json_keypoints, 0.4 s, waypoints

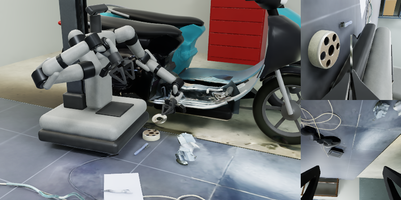R 278 -261 474, 58 -5 -81, 3 100 -3, 89. L 303 206 122, -24 -91 -34, -7 -33 94, 2. Camera 848 -1605 905, -31 89 -34, 94 33 0
{"right": {"points": [207.7, -255.8, 571.1, 275.7, -315.8, 475.6, 279.5, -207.0, 472.0]}, "left": {"points": [331.3, 314.9, 162.6, 302.2, 201.9, 132.3, 303.7, 209.3, 111.4]}}

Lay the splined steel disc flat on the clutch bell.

{"left": {"points": [332.5, 298.4, 155.2, 293.2, 189.0, 123.8, 295.4, 195.4, 104.9]}}
